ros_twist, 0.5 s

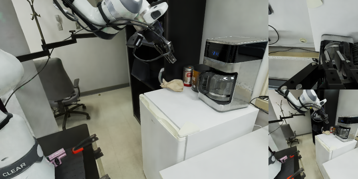R 578 92 325, 53 -18 -83, 15 98 -12, 12. Camera 213 -390 475, 33 84 -42, 92 -39 -7

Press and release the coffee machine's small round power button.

twist: {linear: {x: 0.206, y: 0.154, z: 0.005}, angular: {x: 0.05, y: -0.30, z: -0.03}}
gripper: {position: 0.000}
